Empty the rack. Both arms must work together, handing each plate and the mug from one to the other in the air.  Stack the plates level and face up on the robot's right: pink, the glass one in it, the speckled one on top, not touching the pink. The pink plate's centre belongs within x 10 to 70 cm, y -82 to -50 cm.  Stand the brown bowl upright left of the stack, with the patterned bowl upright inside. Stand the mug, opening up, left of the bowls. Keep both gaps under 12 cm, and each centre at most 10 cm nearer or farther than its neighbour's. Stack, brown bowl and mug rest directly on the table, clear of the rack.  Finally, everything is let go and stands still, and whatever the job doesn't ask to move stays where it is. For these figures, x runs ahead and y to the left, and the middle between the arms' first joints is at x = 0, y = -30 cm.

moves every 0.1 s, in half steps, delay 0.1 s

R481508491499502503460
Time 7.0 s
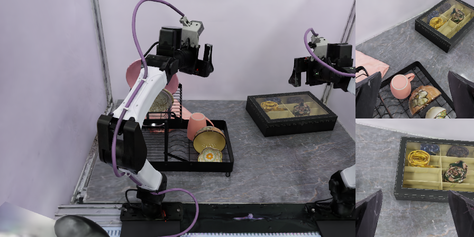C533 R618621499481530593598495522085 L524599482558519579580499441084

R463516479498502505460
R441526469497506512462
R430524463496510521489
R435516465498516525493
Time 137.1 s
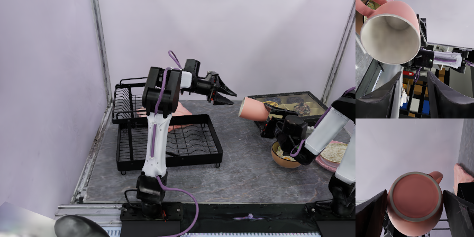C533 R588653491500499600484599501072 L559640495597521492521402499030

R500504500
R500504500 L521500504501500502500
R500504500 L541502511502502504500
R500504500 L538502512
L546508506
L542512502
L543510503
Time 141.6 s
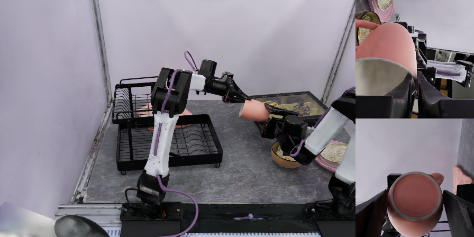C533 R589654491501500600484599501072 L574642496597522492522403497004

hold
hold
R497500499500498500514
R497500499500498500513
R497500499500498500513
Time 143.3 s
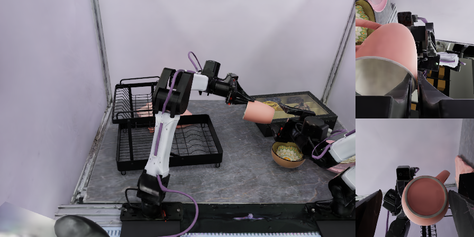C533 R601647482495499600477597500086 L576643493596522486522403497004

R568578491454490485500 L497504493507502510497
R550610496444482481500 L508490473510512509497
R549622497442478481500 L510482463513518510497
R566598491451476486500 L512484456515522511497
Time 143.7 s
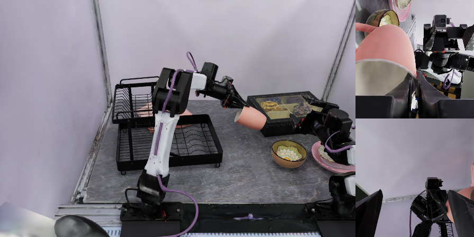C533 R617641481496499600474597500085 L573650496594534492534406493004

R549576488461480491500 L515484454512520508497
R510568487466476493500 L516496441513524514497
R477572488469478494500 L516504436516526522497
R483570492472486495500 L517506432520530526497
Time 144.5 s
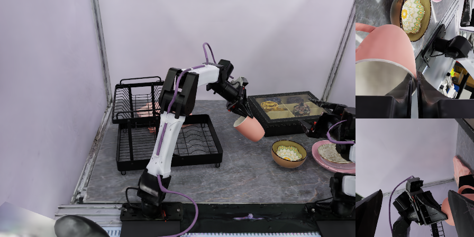C533 R624645480485509598478597488085 L576656485578561485554423465004

R508546499481504497500 L508516431521528534497
R508532499487504499500 L507514436523526534497
R508520499491504499500 L508512438523526534497
R506512499 L507512440523526534497
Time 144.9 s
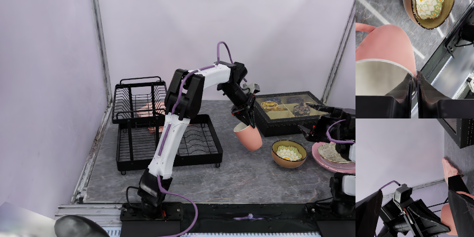C533 R624650480485517597480596480085 L577662476562577484561440448004

R504506500 L506512443524524535497
L505514446524524535497
R503496501 L504514448525522537497
R503496501 L502512454525522537497
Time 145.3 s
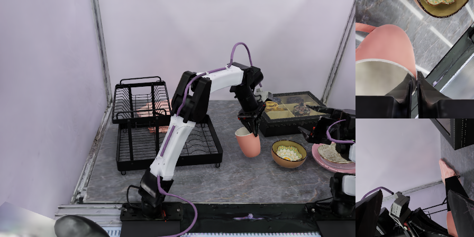C533 R624651480486519597479595478085 L578666469545588487562459433004

R500496500 L501510461526520535497
L496504469520514526497
L492502475517512525497
L491500480517510523497
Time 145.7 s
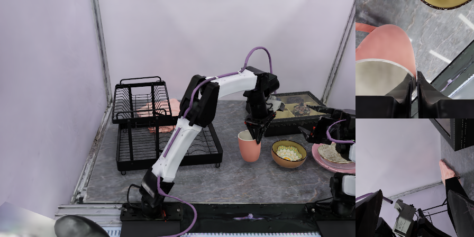C533 R625651480487519597479595478085 L579670464529595493558477422004

R498496501 L496500480517510523497
L498498479512508519497
L495498478514510522497
L494498481517512525497
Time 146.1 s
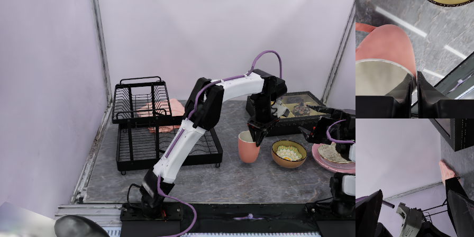C533 R625651480487519597479595478085 L579672463519598499555488417004

L491498484520512526497
L489494485515508520497
L487490486508504514497
L487484490506500508497
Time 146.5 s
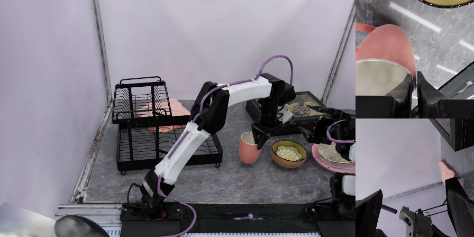C533 R625651480487519597479595478085 L580675461511599504550498413004

L488482492505498507497
L490484491504498505497
L492484491
L494484492
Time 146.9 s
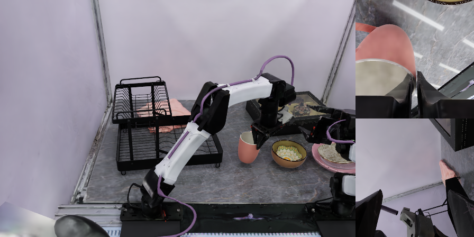C533 R625651480487519597479595478085 L579674462509599506549500413004

L496486491
L499488494
L500490496
L499490498
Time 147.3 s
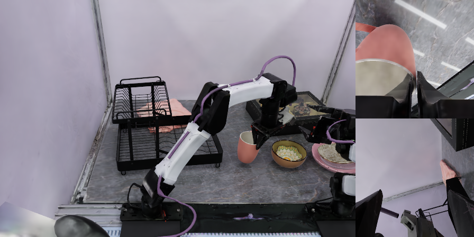C533 R625651480487519597479596479085 L579674461507600506549502413004

L500490500
L500490500
L500490500
L501490502
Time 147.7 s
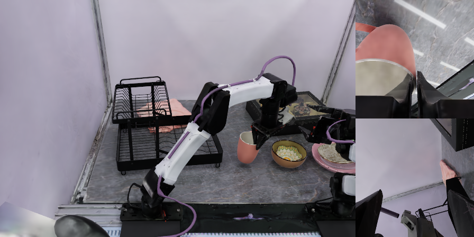C533 R625651480487519597479596479085 L579674460507600506550502413004

L501492502
L500492500
L501492502
L500494500
hold
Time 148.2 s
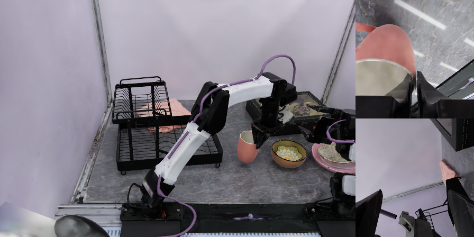C533 R625651480487519597479596479085 L579673460508599507550502413004

hold
L498504501
L498504501
L498504501
L498504501
L499516498495504498497
L501526497491508495497
L502538495491508493497
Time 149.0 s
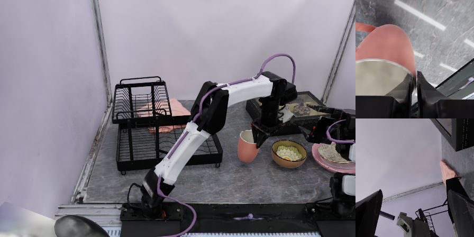C533 R625651480487519597479596479085 L578673460508599507549502413004

L507540495492508492497
L512534502496506491497
L514526507498504490497
L513516510499504492497
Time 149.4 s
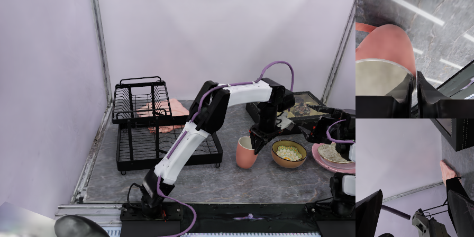C533 R625651480487519597479596479085 L577678458507600503547499412004

L510508509499502492497
L508506508499502494521
L506506504498502494521
L503506503498502494518
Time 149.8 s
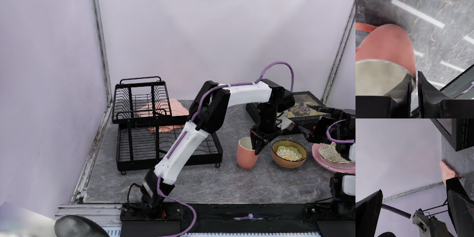C533 R625651480487519597479596479085 L578678459509599504547499412014

L503516503
L503524501
L502524499
L503518497
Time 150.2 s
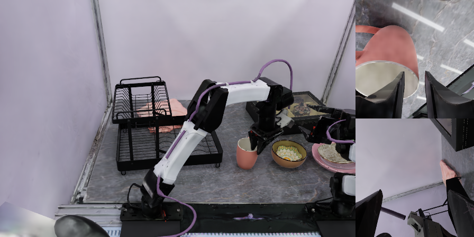C533 R625651480487519597479596479085 L578677460512599505546499411024

L499490494
L493466494
L489438489503502503526
L487420486508506503526
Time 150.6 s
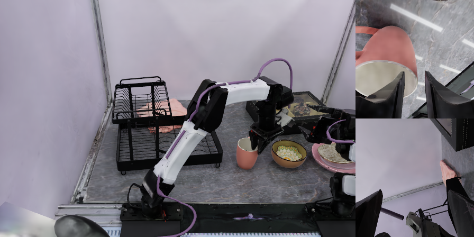C533 R625651480487519597479596479085 L579675460514599504546497411028

L485414450515510504518
L482402418523512503500
L487416423520512502500
L485438445515506500500
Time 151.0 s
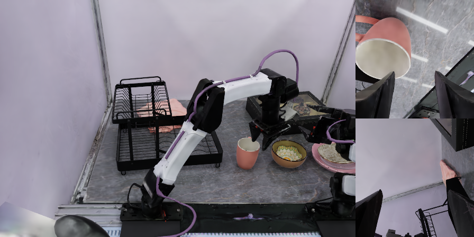C533 R625651480487519597479596479085 L580665454515599509541502409049

L480472484509496505500
L477498508506490508500
L479506507505490511500
L483504505502492510500
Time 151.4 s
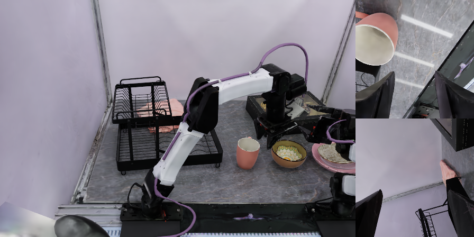C533 R625651480487519597479596479085 L580659449518598512537505407049

L486502504501494508500
L492502501500496504500
hold
L503500503
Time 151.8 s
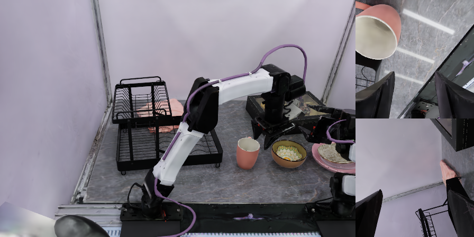C533 R625651480487519597479596479085 L577659449514598513539507408049

L505500502
L505500502
L507500501
L504502500
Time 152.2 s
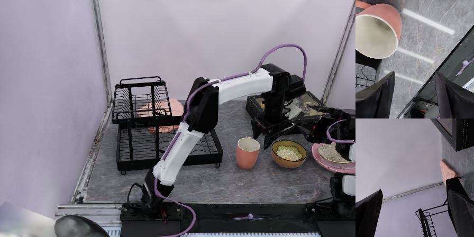C533 R625651480487519597479596479085 L577659449514598513540507409049

L504502500
hold
hold
hold
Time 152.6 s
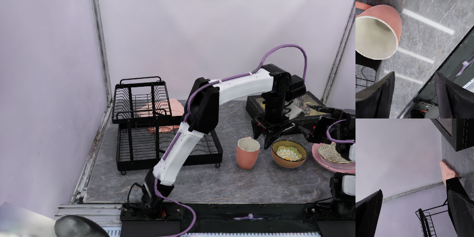C533 R625651480487519597479596479085 L578659449514598513540507409049

hold
hold
hold
hold
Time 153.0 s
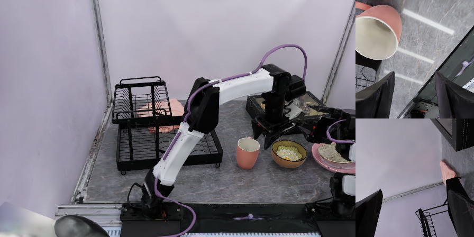C533 R625651480487519597479596479085 L578659449514598513540507409049

hold
hold
hold
hold
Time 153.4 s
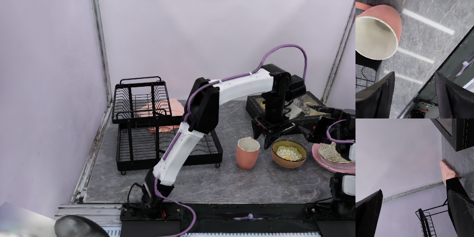C533 R625651480487519597479596479085 L578659449514598513540507409049

hold
hold
hold
hold
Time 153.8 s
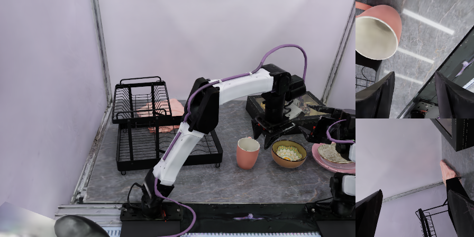C533 R625651480487519597479596479085 L578659449514598513540507409049

done
